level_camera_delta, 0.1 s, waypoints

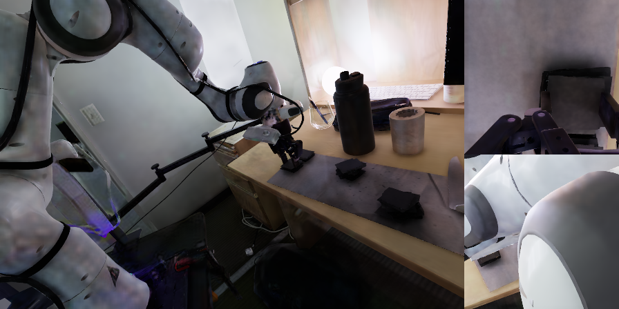R 40 430 684, 0 100 0, -60 0 80, 45. Camera 457, -18 42 89, 92 38 0

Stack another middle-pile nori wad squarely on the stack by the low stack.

R500500500500500500540
